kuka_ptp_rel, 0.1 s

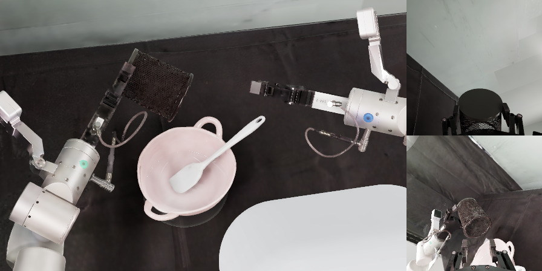R joints 42 47 -54 -81 95 22 29, 535 -79 207, 46 88 -11, 56 -38 -73, 36. L joints -11 21 14 -90 -90 16 -2, 583 144 195, 89 -46 -2, -15 -33 93, 70. Camera -102 99 1055, 55 -7 -83, -13 -99 0

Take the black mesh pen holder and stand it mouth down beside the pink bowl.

R: PTP_REL {A1 3.64, A2 -0.48, A3 -2.25, A4 3.38, A5 -6.50, A6 0.45, A7 5.88}
R: GRIP(36.4)
L: PTP_REL {A1 0.33, A2 1.71, A3 0.32, A4 -0.68, A5 2.57, A6 -0.77, A7 -0.50}
L: GRIP(56.0)
